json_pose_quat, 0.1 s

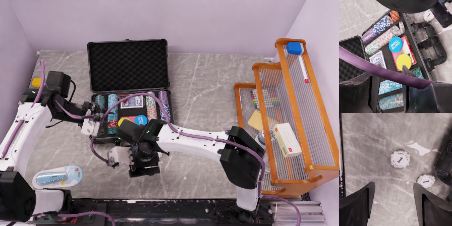R 148 31 74, -8 24 -97, 97 24 -2, 54. L 255 157 217, 7 -87 -49, -79 26 -56, 29. Camera -166 1 953, 52 -5 -86, -1 -100 5
{"right": {"position": [0.148, 0.031, 0.074], "rotation": [0.105, -0.613, -0.780, -0.071], "gripper": 0.054}, "left": {"position": [0.255, 0.157, 0.217], "rotation": [0.194, 0.395, -0.769, 0.464], "gripper": 0.029}}

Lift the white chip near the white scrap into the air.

{"right": {"position": [0.153, 0.044, 0.059], "rotation": [0.108, -0.598, -0.790, -0.083]}, "left": {"position": [0.245, 0.153, 0.227], "rotation": [0.224, 0.405, -0.755, 0.464], "gripper": 0.030}}
